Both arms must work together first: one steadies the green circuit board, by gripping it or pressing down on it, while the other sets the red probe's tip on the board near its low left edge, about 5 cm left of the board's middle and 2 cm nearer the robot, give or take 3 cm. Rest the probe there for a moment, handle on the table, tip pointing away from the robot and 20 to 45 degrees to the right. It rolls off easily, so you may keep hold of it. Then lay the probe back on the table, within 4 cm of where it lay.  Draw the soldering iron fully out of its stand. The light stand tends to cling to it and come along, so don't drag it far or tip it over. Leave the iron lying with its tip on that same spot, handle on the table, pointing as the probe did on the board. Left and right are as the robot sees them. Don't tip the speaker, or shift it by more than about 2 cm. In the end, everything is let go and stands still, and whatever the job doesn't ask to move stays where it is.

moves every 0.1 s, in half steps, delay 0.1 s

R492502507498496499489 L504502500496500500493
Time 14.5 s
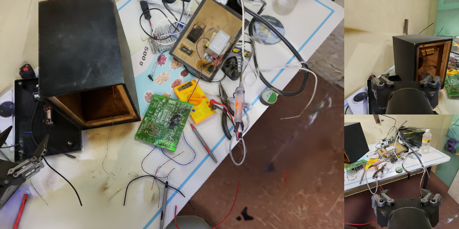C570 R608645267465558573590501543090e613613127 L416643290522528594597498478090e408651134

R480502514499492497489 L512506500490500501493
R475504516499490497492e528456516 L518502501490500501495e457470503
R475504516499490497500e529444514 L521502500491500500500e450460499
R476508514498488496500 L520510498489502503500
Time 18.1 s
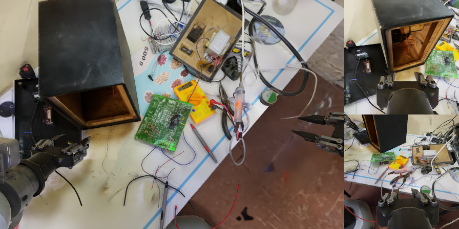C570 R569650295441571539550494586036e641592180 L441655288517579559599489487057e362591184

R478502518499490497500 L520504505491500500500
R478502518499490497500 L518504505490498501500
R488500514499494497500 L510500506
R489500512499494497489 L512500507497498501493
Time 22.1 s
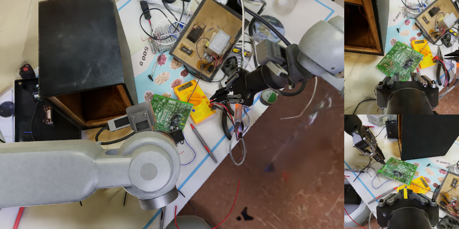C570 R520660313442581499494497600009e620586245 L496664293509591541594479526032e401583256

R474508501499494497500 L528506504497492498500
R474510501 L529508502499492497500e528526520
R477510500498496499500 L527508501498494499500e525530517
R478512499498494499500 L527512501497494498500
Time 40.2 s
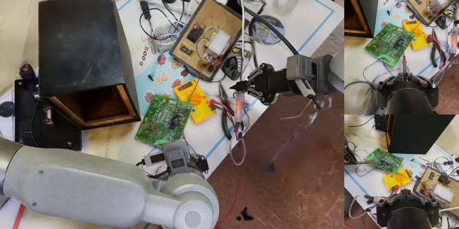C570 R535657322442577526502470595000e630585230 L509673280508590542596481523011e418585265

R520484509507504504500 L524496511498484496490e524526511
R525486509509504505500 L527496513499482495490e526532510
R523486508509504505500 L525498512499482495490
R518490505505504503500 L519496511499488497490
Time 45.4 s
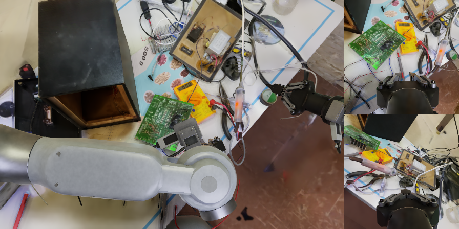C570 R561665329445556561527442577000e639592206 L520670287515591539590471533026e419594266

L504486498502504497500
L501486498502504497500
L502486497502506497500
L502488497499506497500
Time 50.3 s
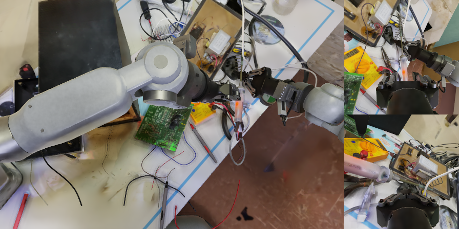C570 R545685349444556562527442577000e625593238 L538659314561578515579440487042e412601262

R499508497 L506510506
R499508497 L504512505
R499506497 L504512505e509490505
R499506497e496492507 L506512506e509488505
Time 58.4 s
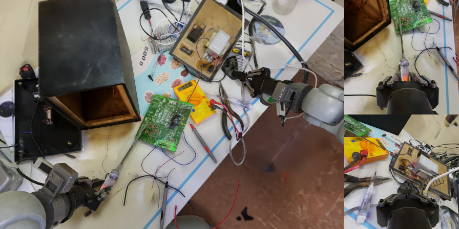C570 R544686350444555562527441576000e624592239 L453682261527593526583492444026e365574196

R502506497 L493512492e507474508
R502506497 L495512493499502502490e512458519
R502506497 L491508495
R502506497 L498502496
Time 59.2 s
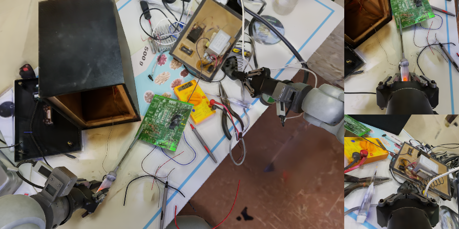C570 R544686350444555562527441576000e624592239 L452684260526593526582492444026e366570198

R502506497
R502506497
R502506497
R502506497
R502506497
R502506497
R502506497
R502506497 L503510499
R502506497 L505520496
R502506497 L499520497e519460539
R502506497 L497514501e523450541
R502506497 L491508500499498502514
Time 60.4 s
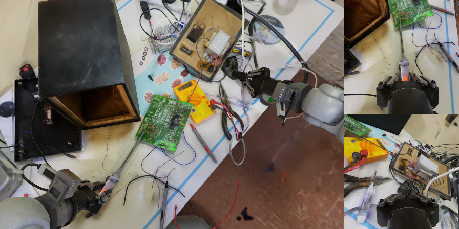C570 R544686350444555562527441576000e624592239 L453687259527593526582492443026e368566202

R502506497 L494504499499498502513
R502506497 L497502501500498500510
R502506497
R502506497
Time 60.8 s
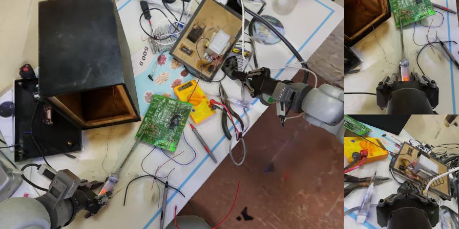C570 R544686350444555562527441576000e624592239 L452687259527593526583492444037e369564203

R502506497
R502506497
R503498495 L497488501498500503500
R505492491 L497476501495500504500
R507484492 L499468506495502504500e534430524
R505478496 L500470504494502503500e545416530
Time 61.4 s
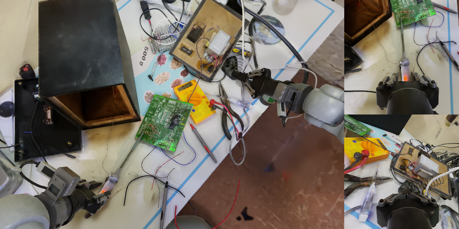C570 R545686348444557561526443578000e625591238 L453683258525594522583491444037e372558204

R506472497502500501514 L493472505493500508508
R506466497503500502509 L495472504494500506508
R505462499503500502506 L500468507497502505505e544434511
R504462498 L500468507495500504500e557422514
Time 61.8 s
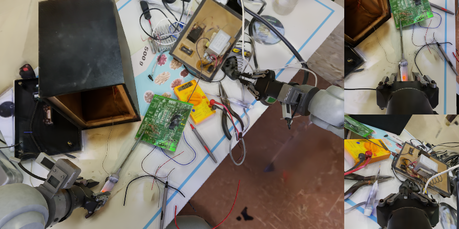C570 R547683346444557560527443578008e627590235 L453678258522596518583491445044e379547207

R505462499 L494470503494500506500
R508464498 L495472504494500506500
R505468499 L499476506e552444506
R503470502504500500510 L500486507e557444509
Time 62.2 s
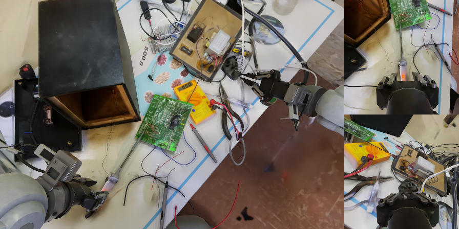C570 R549680344444557560527443578008e629589232 L453672258520597514583491445044e387536208

R502470501504500500510 L492498502
R502470501503500502507
R502472501 Le533474510
R502474504 Le541468512
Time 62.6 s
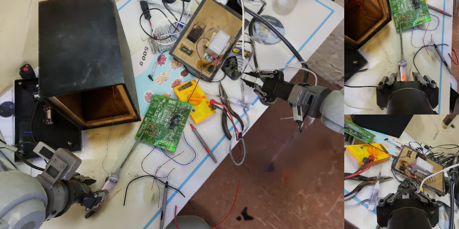C570 R550678342445557560527443578017e630588229 L453672259520597514583491445044e393530209

R502474504 L495500501
R501474503
R501474503
R501474503 Le538474510
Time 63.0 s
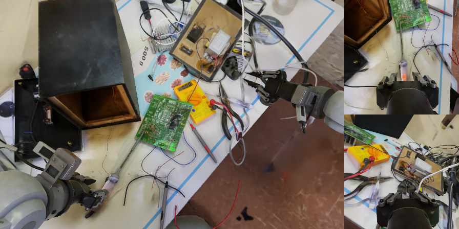C570 R551676341444557560527443578017e631587228 L452672259519597514583492445044e397527210

R502474504 Le542472510
R502476504 L496500500
R501476503
R501474503
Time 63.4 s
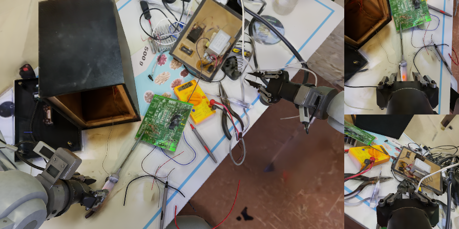C570 R552675341445557560527443578017e632587226 L452672259519597514583492445044e401525211

R501474503 Le527484506
R502474504 Le528484507
R500478504
R498480508
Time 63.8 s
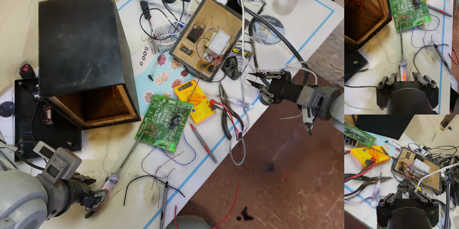C570 R553673340445557560527444578017e633587225 L452672259519597514583492445044e403523212

R498482508
R498482508
R498482508
R498482508
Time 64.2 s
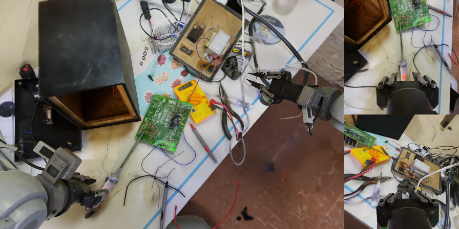C570 R553673340444557561527443578017e633587225 L452672259519597514583492445044e404523212

R497486505
R498490503
R498494503
R499496502
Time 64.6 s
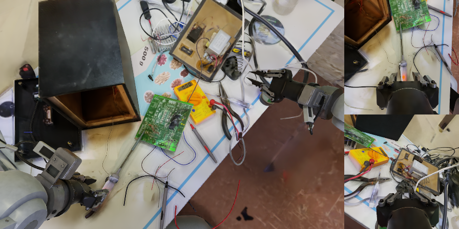C570 R552672340444556561527443577017e633587224 L452672259519597514583492445044e404523212

hold
hold
hold
hold
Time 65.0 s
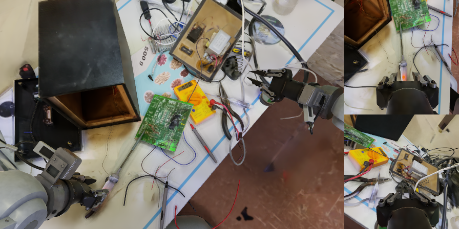C570 R552671341444556561527442577017e633587224 L452672259519597514583492445044e404523212

hold
hold
hold
hold
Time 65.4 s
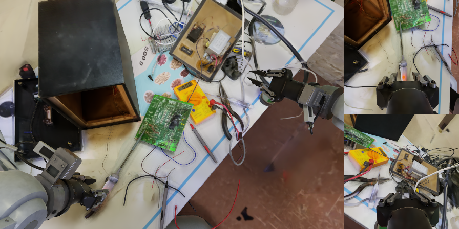C570 R552671341444556561527442577017e633587224 L452672259519597514583492445044e404523212

hold
hold
hold
hold
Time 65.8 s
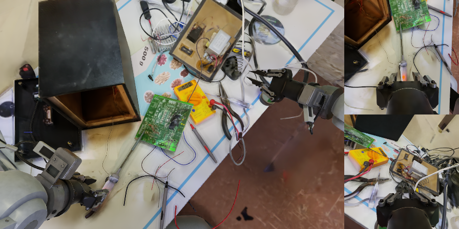C570 R552671341444556561527442577017e633587224 L452672259519597514583492445044e404523212

done
